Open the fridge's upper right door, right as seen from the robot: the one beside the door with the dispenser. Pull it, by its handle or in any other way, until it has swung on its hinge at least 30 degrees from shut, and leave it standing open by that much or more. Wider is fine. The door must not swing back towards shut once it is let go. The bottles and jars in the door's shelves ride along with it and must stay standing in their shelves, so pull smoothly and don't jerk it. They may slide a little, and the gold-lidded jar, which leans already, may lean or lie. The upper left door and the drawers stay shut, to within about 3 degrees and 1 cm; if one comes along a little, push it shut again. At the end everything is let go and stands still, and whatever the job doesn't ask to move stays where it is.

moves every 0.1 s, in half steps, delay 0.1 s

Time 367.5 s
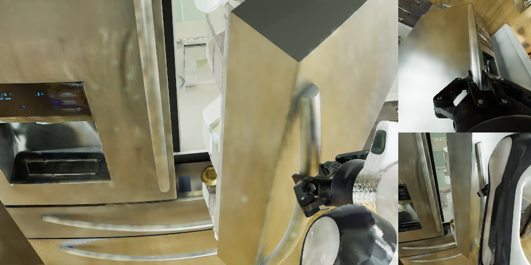C560 R538706350463577552419501441028e509722235

R510494497
R510494497
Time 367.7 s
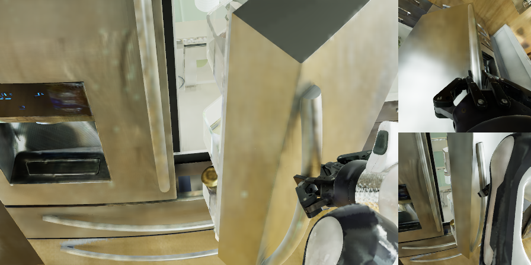C560 R539706350463577552419501441028e509722236

R508494499
R507494497
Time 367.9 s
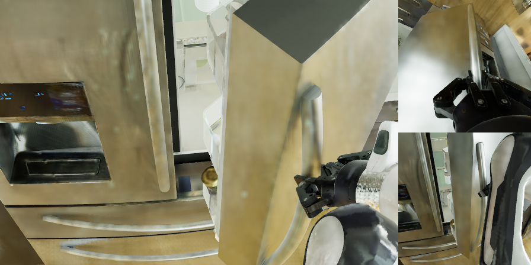C560 R539706350463577552419501441028e509722236

R506494499
R503494500
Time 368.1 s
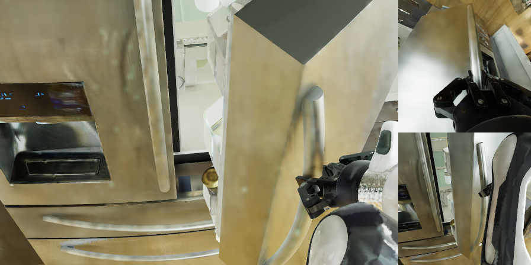C560 R539706350463577551419500441028e509722236

R502494501
R500494503
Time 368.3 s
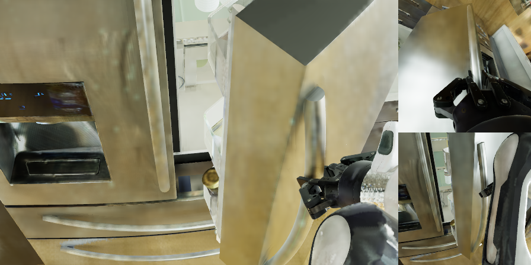C560 R540706349462577551419500441028e510722237

R498494503
R498494503
R498494503
R498494503
R498494503
R498494503
R498494503502502501540
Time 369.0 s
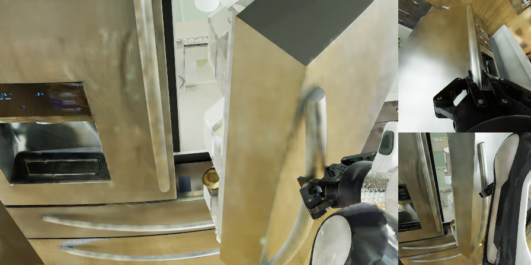C560 R540706349462577551419500441028e510722237

R498494503502502501540
R499494502502502501540
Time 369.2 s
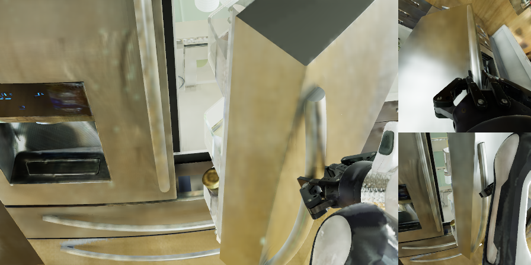C560 R540705350463577552419500442032e510722237

R495508497498496499540
R502520484496494499540
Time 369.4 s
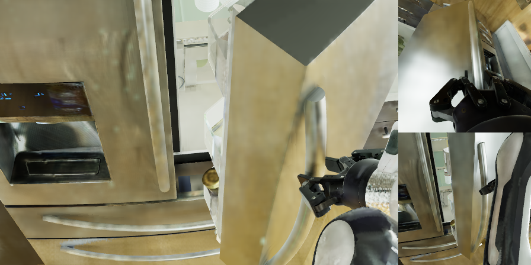C560 R541702350463575555417501444050e510722237

R510520473496494499533
R526512450496494499524
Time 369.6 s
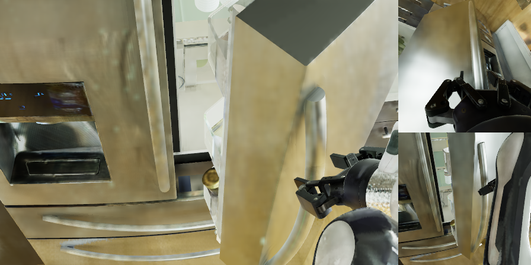C560 R541702350464575555417501444064e510722237

R538504429496492499514
R539500425497492498500
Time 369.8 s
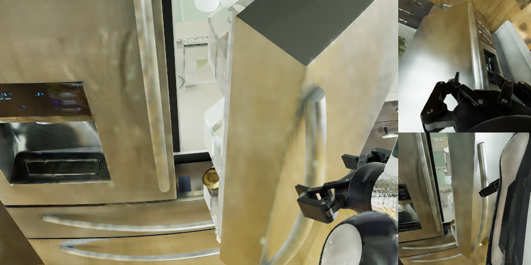C560 R542702348463575555417500445083e510722237

R534500431498490496500
R520506455496490495500
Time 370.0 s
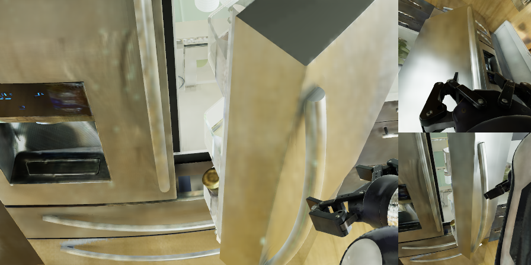C560 R546701343463575555416499445088e511723236

R509512474496488495500
R502518487496488495500
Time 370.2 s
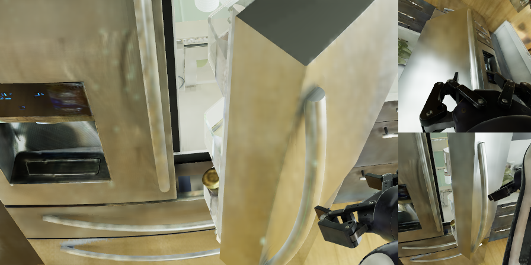C560 R548699339463575555416499445088e511723236

R500520490496490495500
R501522488495490494500
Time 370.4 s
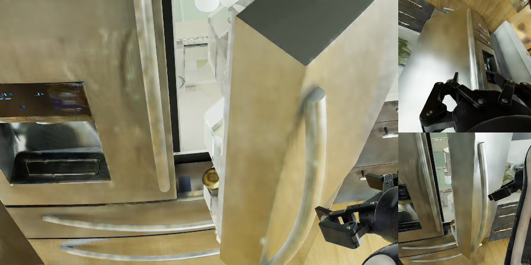C560 R548699339463575555417499445088e512723236

R501522488495490494500
R504518491496492495500
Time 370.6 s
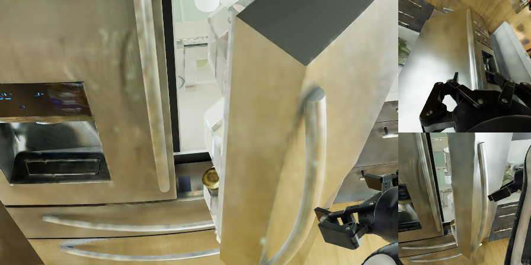C560 R548699338462575554417499444088e512723236

R503512495498496496500
R502508497
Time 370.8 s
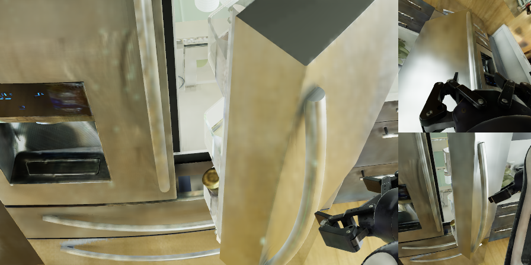C560 R548701338462576553419500442088e512723236

R500504497
hold
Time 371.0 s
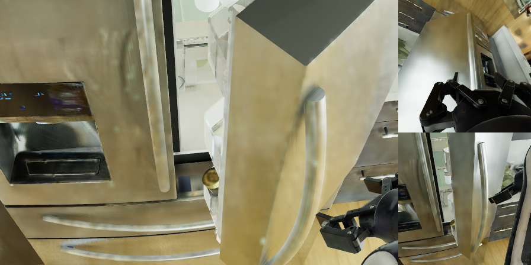C560 R549701338463577552419500442088e512723236

hold
hold
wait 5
